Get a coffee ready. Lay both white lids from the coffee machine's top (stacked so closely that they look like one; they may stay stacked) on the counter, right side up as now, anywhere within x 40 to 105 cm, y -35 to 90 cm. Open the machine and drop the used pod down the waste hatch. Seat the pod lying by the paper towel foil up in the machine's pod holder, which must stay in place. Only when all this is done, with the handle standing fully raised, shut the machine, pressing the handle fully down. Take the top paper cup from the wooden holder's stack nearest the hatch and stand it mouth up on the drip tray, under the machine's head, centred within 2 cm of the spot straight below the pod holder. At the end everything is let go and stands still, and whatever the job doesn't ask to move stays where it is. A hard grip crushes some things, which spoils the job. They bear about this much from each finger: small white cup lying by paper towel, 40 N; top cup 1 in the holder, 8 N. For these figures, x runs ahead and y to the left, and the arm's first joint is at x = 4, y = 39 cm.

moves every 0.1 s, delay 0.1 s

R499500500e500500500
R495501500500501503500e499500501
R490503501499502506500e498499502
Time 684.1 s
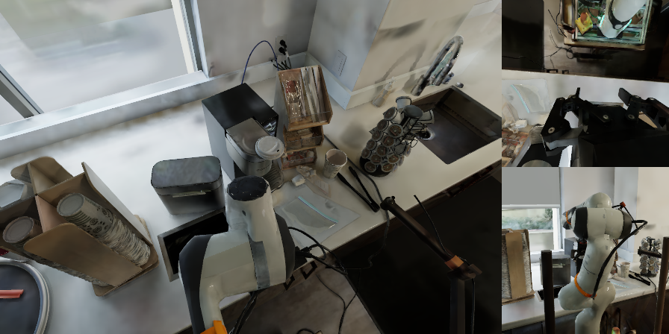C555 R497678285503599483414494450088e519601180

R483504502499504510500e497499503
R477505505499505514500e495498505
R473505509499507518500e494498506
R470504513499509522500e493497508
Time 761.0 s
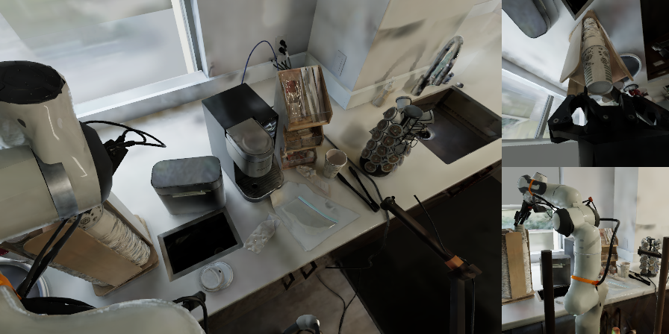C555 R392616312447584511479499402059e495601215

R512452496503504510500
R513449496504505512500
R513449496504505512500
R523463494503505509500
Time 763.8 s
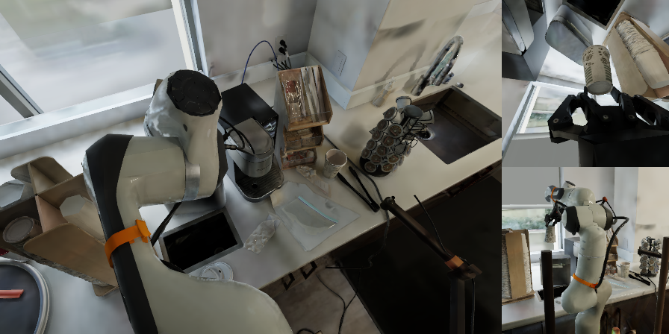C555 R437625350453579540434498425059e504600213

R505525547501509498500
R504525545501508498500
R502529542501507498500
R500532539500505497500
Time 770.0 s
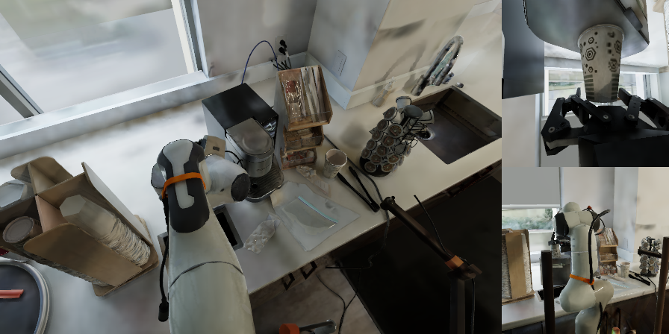C555 R435662378436535568427497432087e493605228

R507509490515501510500
R507509490515500511500
R507511490515500511500
R507512490515501511500
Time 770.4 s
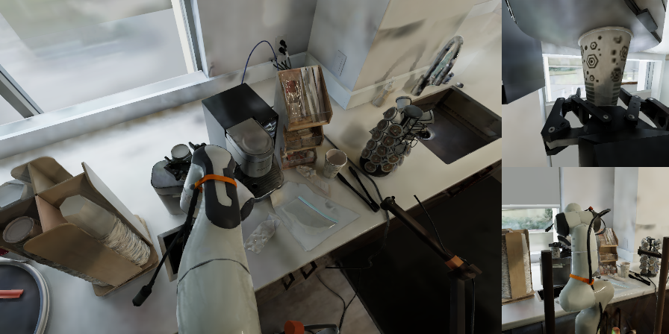C555 R435662378432514572427498432087e495605229

R508514491515501511500
R507516492514501511500
R506517493509501506500
R506517494504501502500
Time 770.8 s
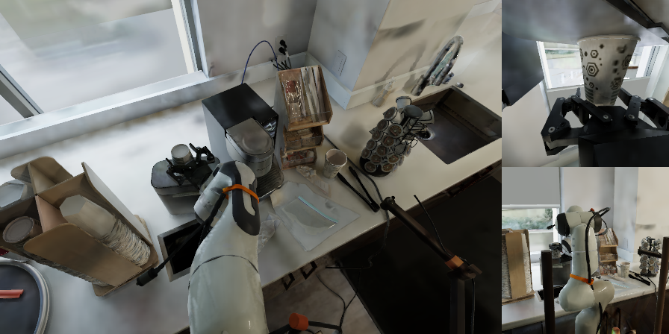C555 R436662377432493573427499432087e495605230

R504514495
R503510495
R503511495
R503511495
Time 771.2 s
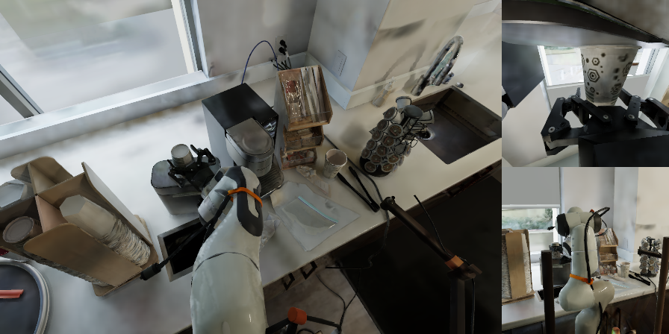C555 R436663377432492573427500431087e495606231

R503511495
R502508495
R502504497
R501501498
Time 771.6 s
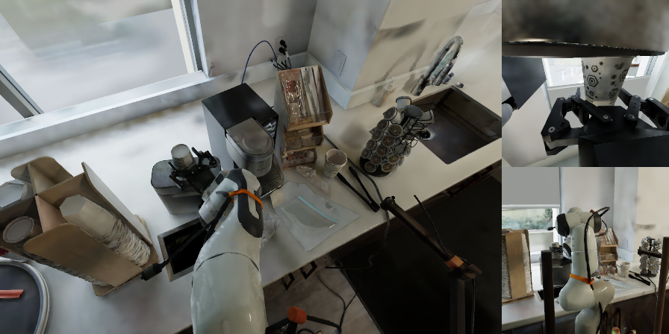C555 R437666376432494573427500432087e495606231

R500498498
R499498498
R499497498
R499498499
hold
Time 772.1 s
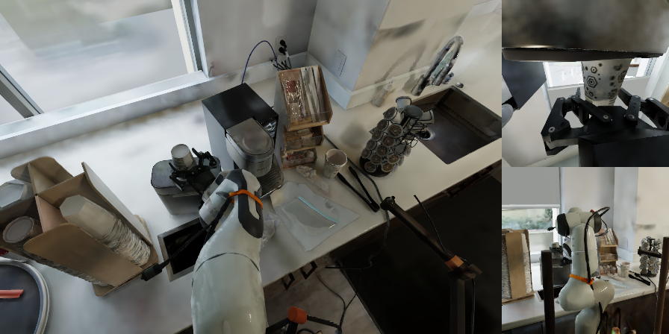C555 R436665376432493573427500432087e495606231

hold
hold
hold
R500500500500500500485
R500500500500500500485
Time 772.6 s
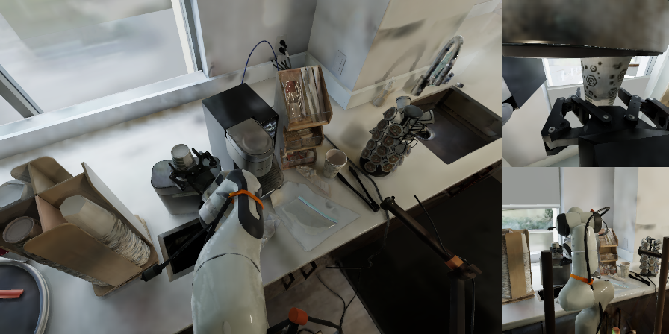C555 R436665375432493573427500432079e495606230

R500500500500500500488
hold
hold
hold
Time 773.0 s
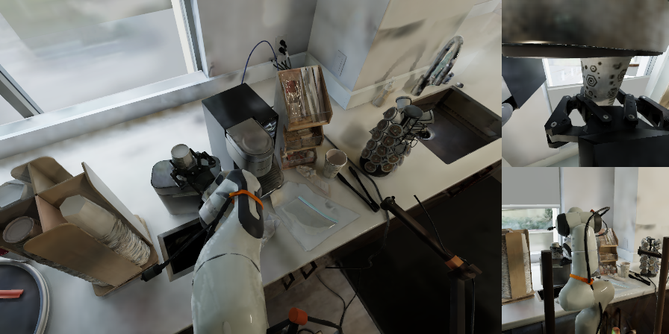C555 R436665375432494573427500432072e495606230

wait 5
R500503500
R500506500
R500508500
R500509501
R499510502
R499510502
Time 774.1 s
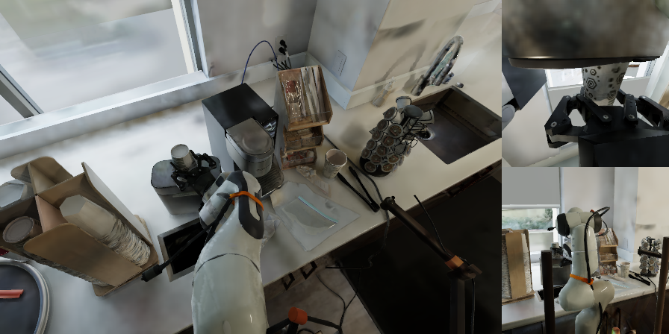C555 R437667375433494574426500432072e495606230

R498511503
R498513504
R498512505
R498512505
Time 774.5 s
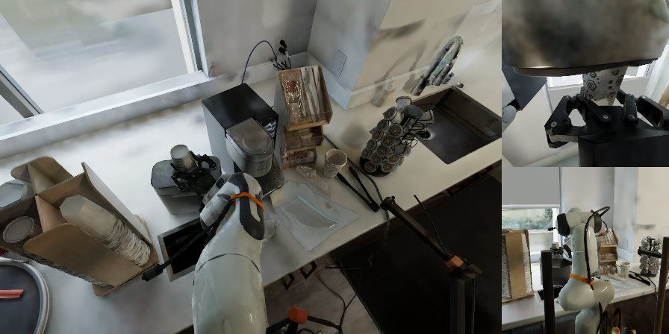C555 R437668374433493573426500432072e495606231

R498512505
R498512505
R498512505
R498511504
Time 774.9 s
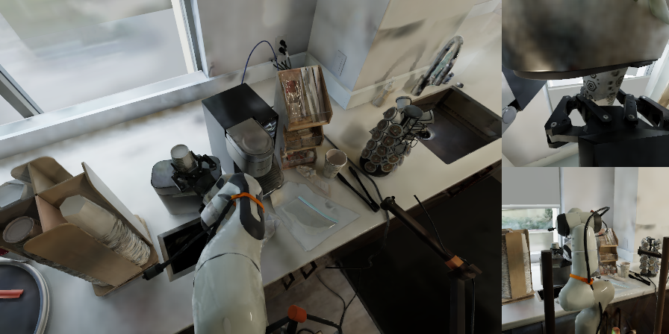C555 R437668375432492573427500432073e495606231

R498500504
R498489504
R498480504
R499471503
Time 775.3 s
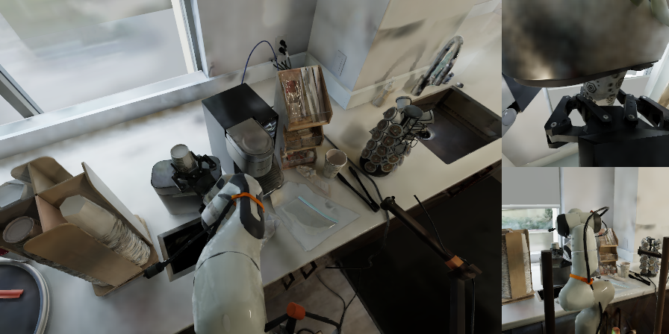C555 R437668375432492573427500432073e495606232

R499472502
R499476500
R500481498
R500484497
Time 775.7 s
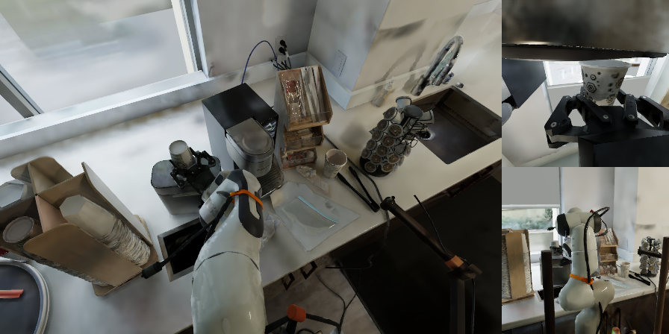C555 R436665376433492573426501433073e495606231

R500485497
R500485497
R500486497
R500490498
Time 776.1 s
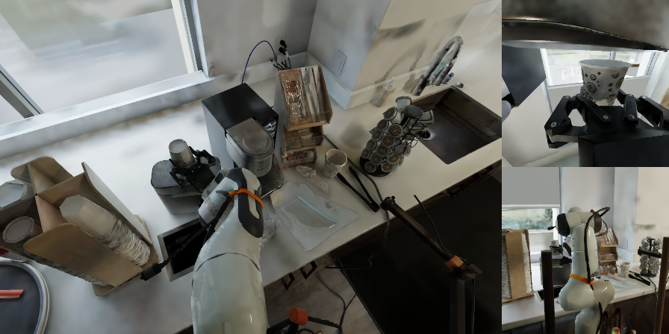C555 R436662376432493573427500432073e496605230

R499495498
hold
R498503500
R499504500
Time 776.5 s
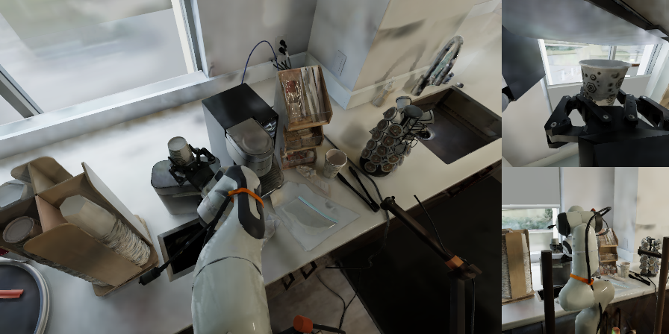C555 R436660376432493573427500432073e496605229

R500503500
R501503501
R501503501
R501503501
R501503501
R501502501
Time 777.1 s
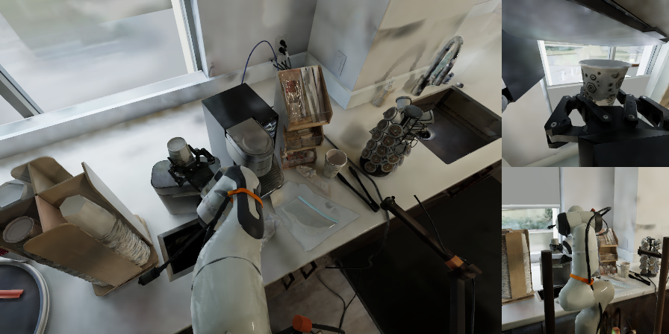C555 R436661376432494573427500432073e496605229

hold
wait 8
R509499489499501502500
R518499479497501504500
R533498463494502506500
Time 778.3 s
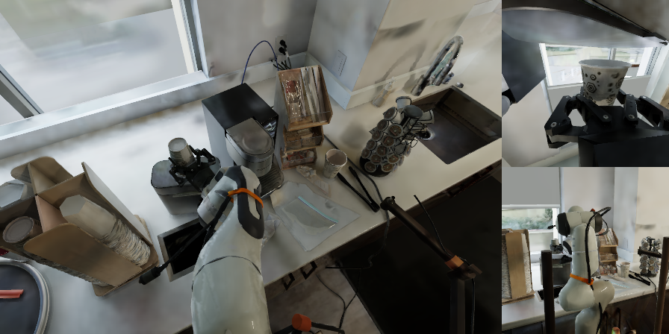C555 R437662375433494574426499432073e497604227

R545496448492502508500
R553494437490502510500
R556493431489502512500
R556497435484501517500
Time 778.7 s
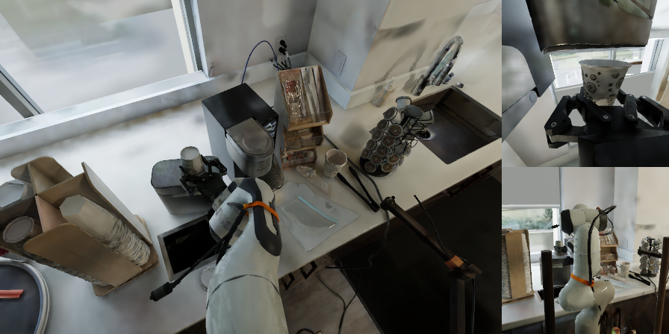C555 R451663364435497576425487435073e503601218

R553501440480499521500
R546507454477497525500
R539511467475496527500
R534514477473496528500
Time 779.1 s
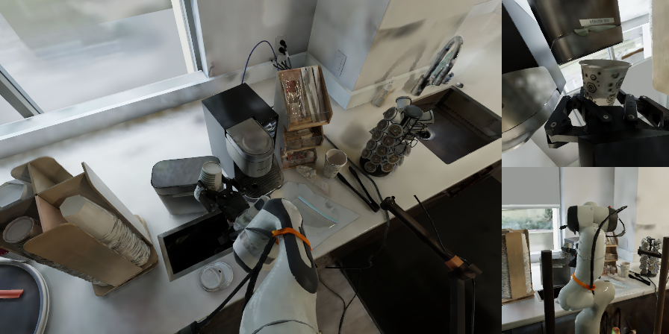C555 R467666351434500575434452442073e511599207

R531516483472496529500
R531516486472496529500
R532516488472496529500
R533518489471495529500
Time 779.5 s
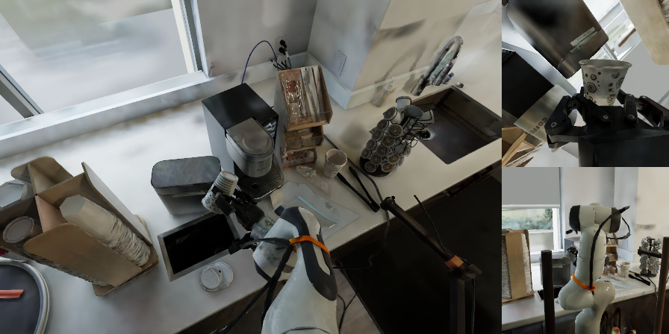C555 R476671347431501572455421458073e514599206

R533519491471495529500
R533521493471495528500
R532521494471496528500
R532523497471497528500
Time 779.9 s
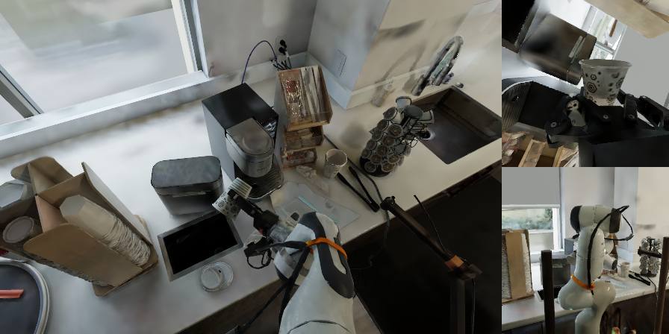C555 R485677344427501568482403482073e514599210

R532523500470497528500
R532525505470498528500
R532526511470499528500
R532529518470501528500
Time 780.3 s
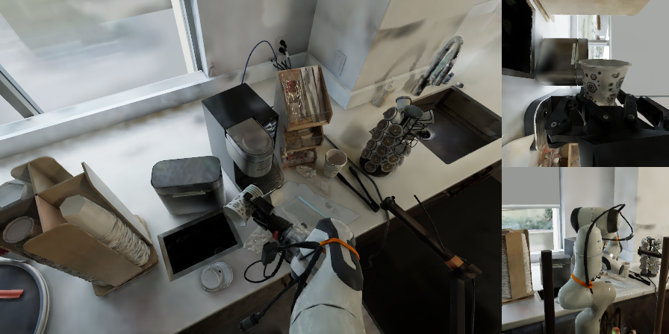C555 R494683343426500567511401512073e513601218

R531532523470502527500
R531533527470504527500
R532533531470505528500
R532532532470506528500
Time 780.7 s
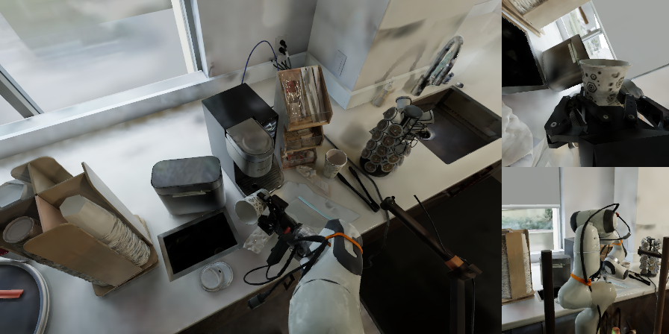C555 R501693348428501569537416540073e512605230

R532533532470506528500
R532532532470506528500
R532532532470506529500
R532532532470506529500
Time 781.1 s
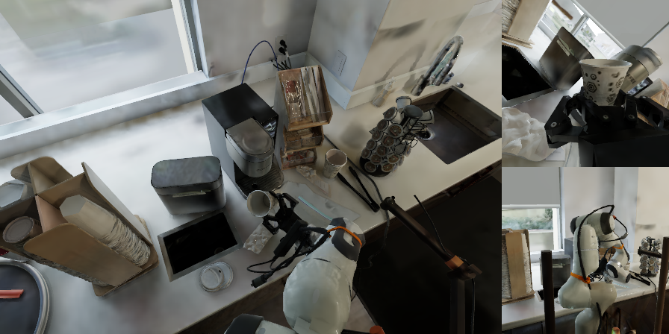C555 R510702354431504572558444559073e511610240

R532532532470506529500
R526530531472506528500
R519528530475506526500
R507524529478505524500
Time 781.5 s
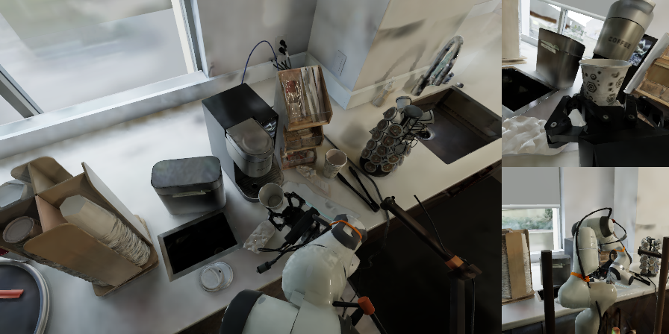C555 R516710360433508573570475567073e511615247

R499521528481504522500
R498514523487503516500
R502508517493503510500
R506503513496503506500
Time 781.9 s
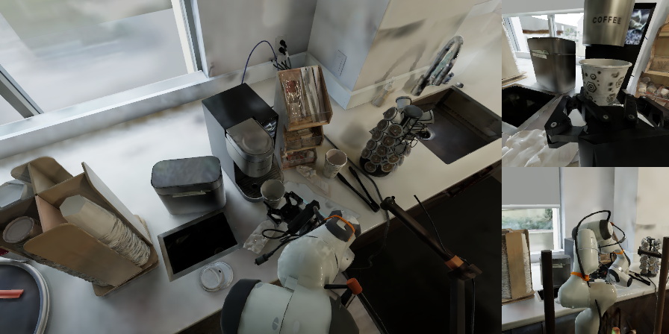C555 R513715365432508573573497569073e511619252

R508500510498504504500
R508499509499504503500
R507499508499503503500
R506501506499503502500
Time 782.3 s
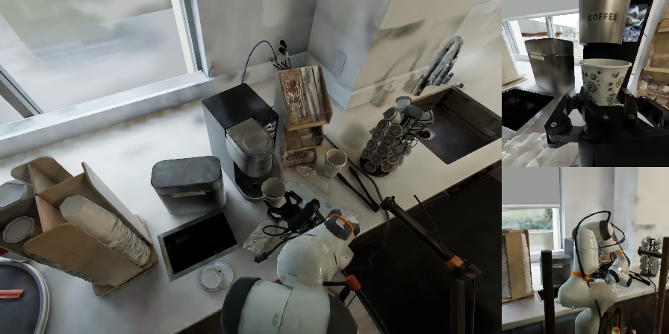C555 R515715366433507574574500567073e511620253

R504502505
R502502503
R500502502
hold
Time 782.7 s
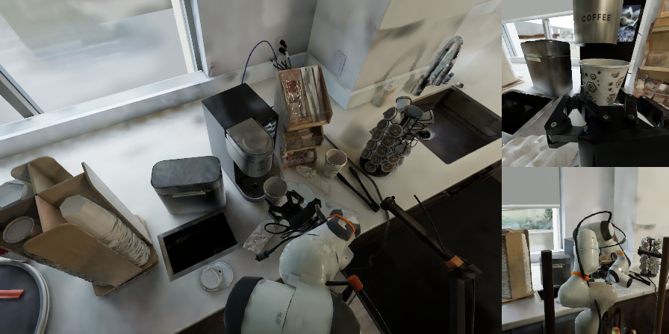C555 R515715367434507575575501566073e512620253

hold
hold
hold
R492500508
R484500516
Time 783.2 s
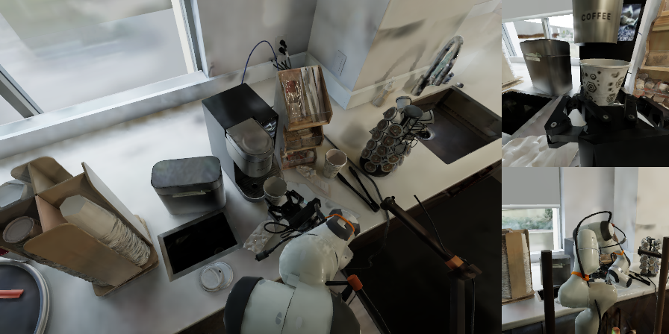C555 R515715367434507575575501566073e512621254

R476501525
R471502530
R468503533
R470504532
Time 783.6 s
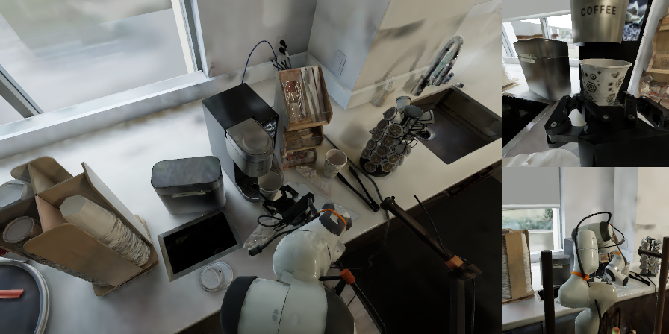C555 R508715375435506575575501566073e510622255

R478504524
R482504521
R486503518
R487502517
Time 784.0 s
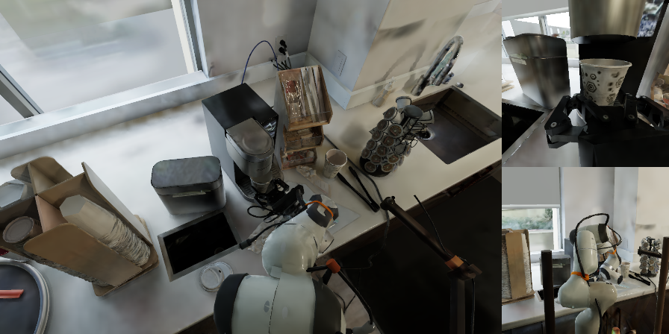C555 R502715382434507575575501566073e507625258

R487502514
R489504512
R490506509
R492508508
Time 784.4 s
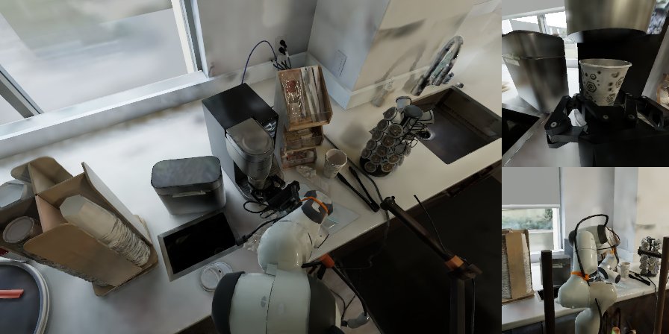C555 R499716386434507575575501566073e506627260

R494509505
R496510503
R497511502
R497508502
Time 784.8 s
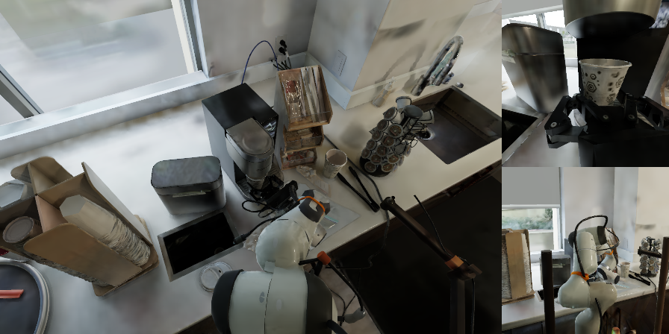C555 R498718387434507575575502566073e506628261

R497505501
R498504500
R498504500
R498503499
R498503499
R498502499
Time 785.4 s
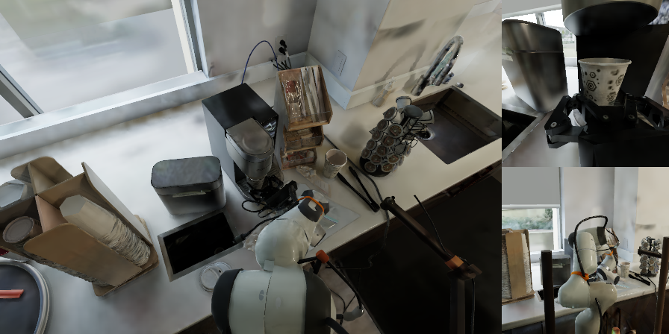C555 R498719387434507575575502566073e506629261

hold
hold
hold
hold
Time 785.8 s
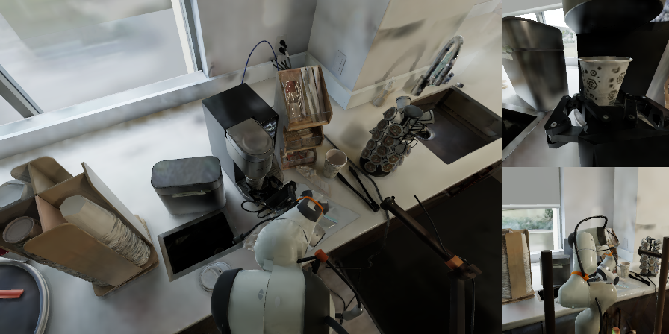C555 R497720387434507575575501566073e505629262

hold
hold
R501500499501500500515
R500500499500500500515
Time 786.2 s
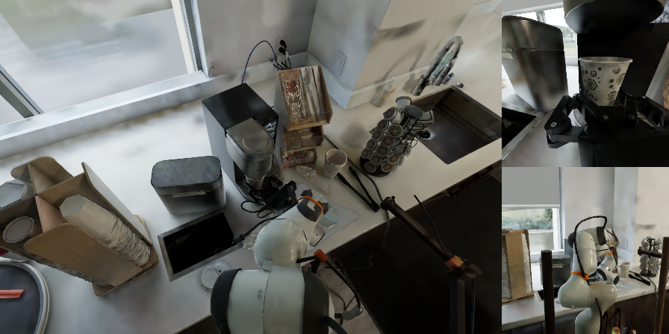C555 R498719387434507575575500566081e505629261

R500500499500499500512
hold
hold
hold
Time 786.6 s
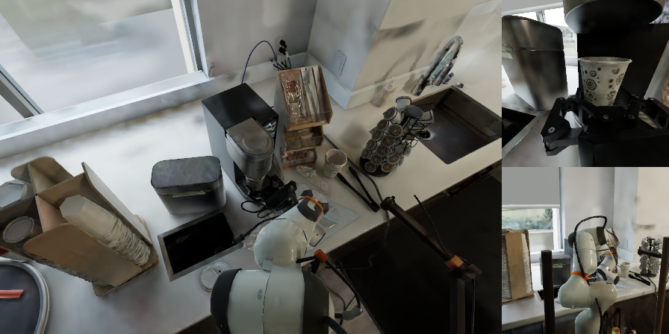C555 R498719387434507575575500566088e505629261

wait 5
R507500491
R515499482
R523498473
R529497466
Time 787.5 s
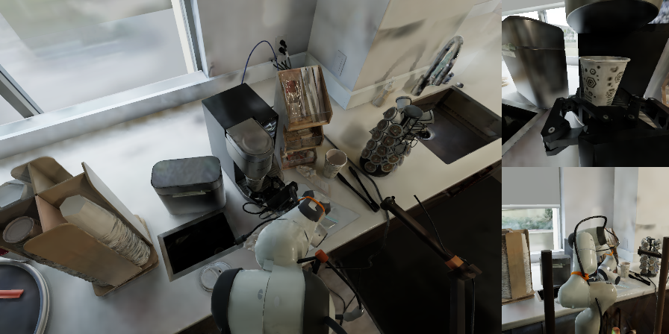C555 R501721383433508574574500567088e507628261

R531492462
R531487460
R533478455
R534472452
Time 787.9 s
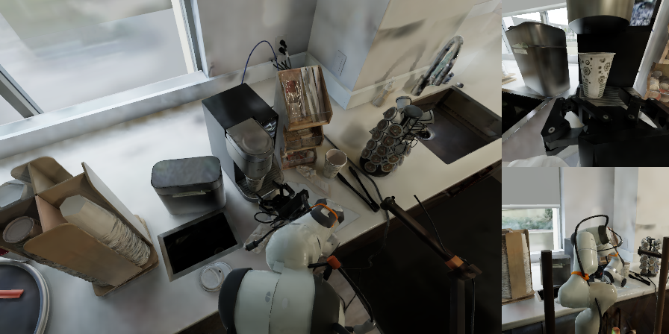C555 R510721375433509573574500568088e510626259

R530471455
R524472460502502502500
R513478472502502502500
R504485481
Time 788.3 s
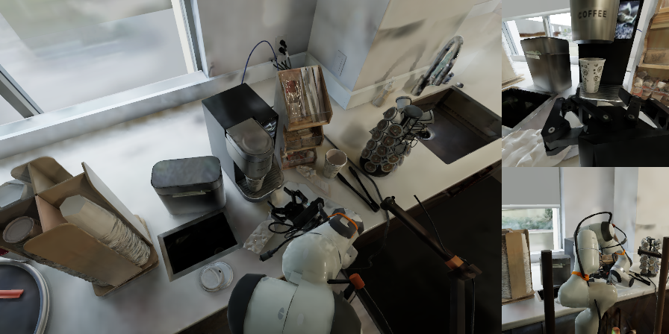C555 R520715365433508574574501567088e513621254

R498490488
R496493491
R497493493
R497493494
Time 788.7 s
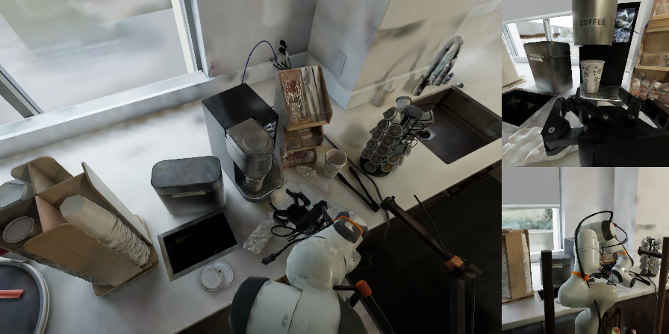C555 R520714364433507574574501567088e514619252

R498493495
R499495496
R500497498
R502500499
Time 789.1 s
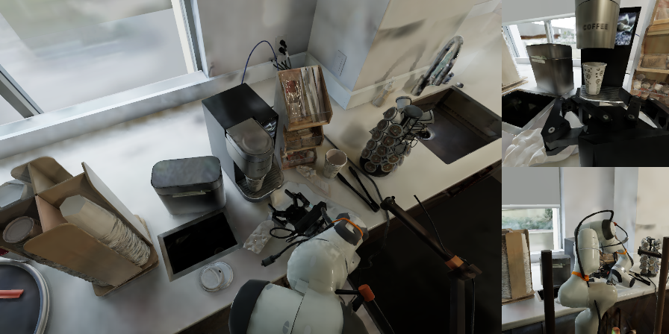C555 R519712362433506574574501567088e514618251

R502502501
R502503501
R501503502
R501503502
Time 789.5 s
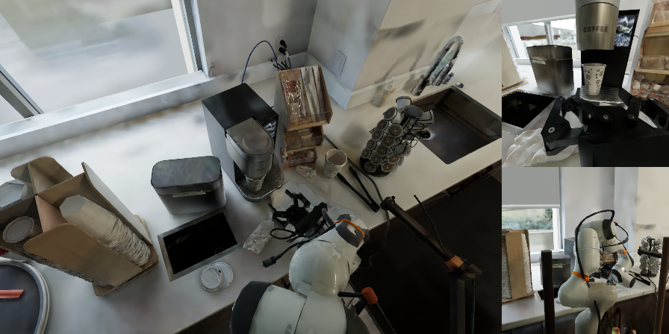C555 R519712362434506575575501566088e515618250

R501503502
R501502502
R500502502
R500501502
hold
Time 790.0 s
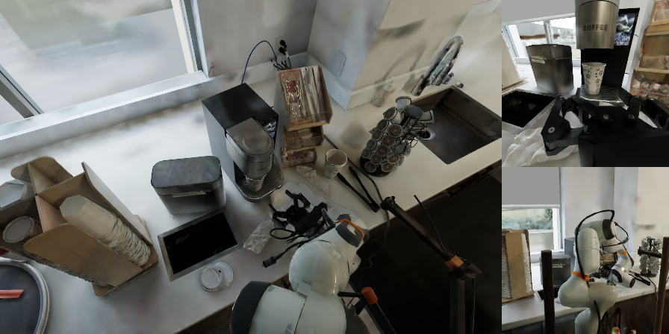C555 R519713362434506575575501566088e515618250

hold
hold
hold
hold
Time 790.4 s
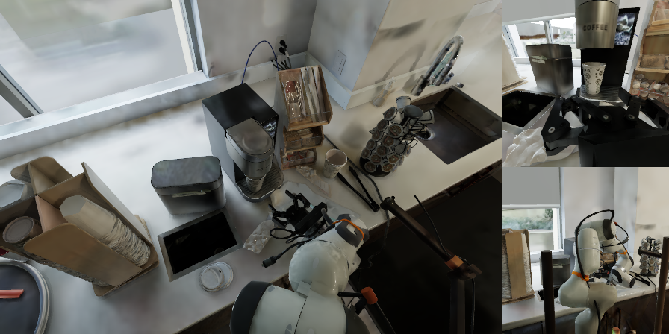C555 R519712362434507575575501566088e515618250

hold
hold
hold
hold
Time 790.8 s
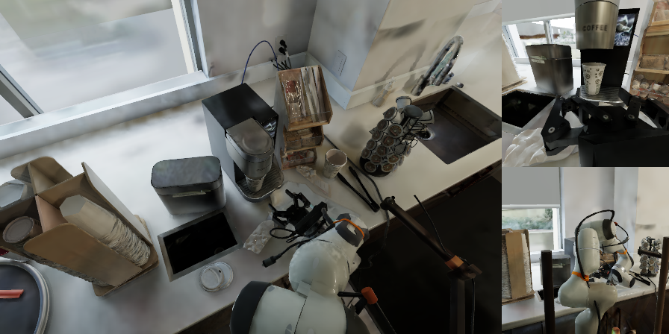C555 R519712362434506575575500566088e515618250

hold
hold
hold
hold
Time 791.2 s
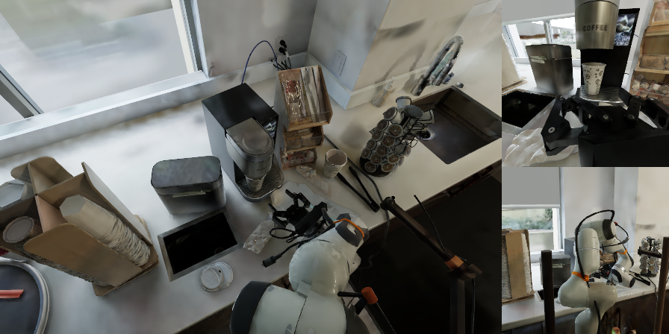C555 R519712362434506575575500566088e515618250

done
